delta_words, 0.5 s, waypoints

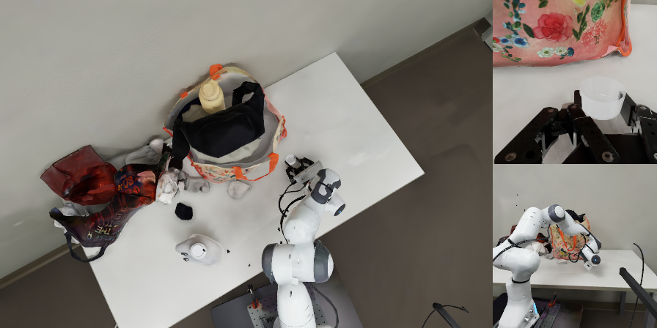R 211 1573 435, -50 45 74, 83 0 56, 46. Camera 1599, 0 97 26, 100 0 0

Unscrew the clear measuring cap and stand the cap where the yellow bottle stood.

R right 3 down 10 away 12 cw 1 close 40
